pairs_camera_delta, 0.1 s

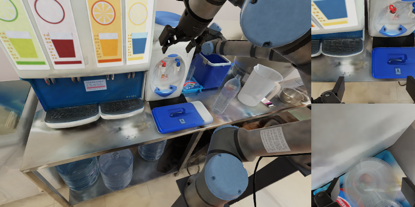R 229 -326 1174, -53 54 65, 20 -66 72, 87. L 69 -184 530, -27 30 92, 94 -13 32, 87. Camera 765, 12 -71 -69

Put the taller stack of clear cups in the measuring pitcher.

R: position x=-1 y=+1 z=-1 rotation rx=+0.0 ry=-0.2 rz=+0.3 grip=-40 | L: grip=+1
